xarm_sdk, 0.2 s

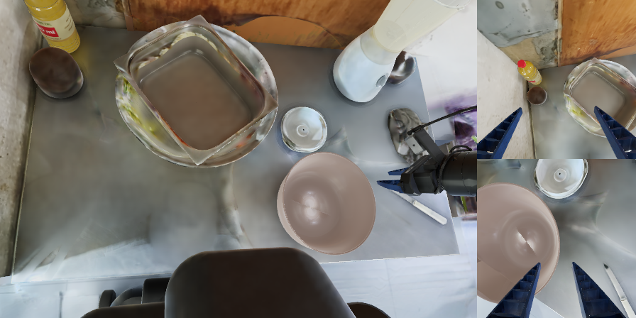R 299 -490 191, 19 26 -95, 51 -85 -14, 44. L 540 215 510, 58 -9 -81, -16 -99 0, 101. Camera 150 39 880, 27 -21 -94, -5 -98 20
right.set_servo_cartesian([299.1, -489.8, 190.6, -171.8, -17.1, 28.7])
right.set_gripper_position(371)
left.set_servo_cartesian([540.4, 215.1, 510.1, -179.8, -35.9, -9.3])
left.set_gripper_position(850)

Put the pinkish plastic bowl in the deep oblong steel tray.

right.set_servo_cartesian([300.5, -488.2, 190.6, -171.8, -17.2, 28.9])
right.set_gripper_position(376)
